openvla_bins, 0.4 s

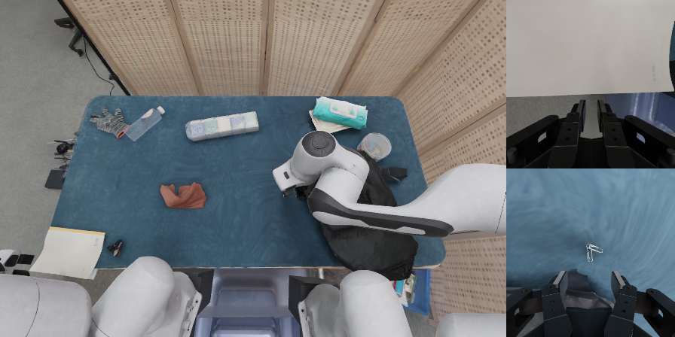R 145 65 802, 0 37 93, -40 -85 34, 52. L -641 383 751, 31 44 84, 95 -8 -30, 16. Camera 851, 0 -36 -93

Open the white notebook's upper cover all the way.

128 128 128 128 128 128 157 128 128 128 128 128 128 48
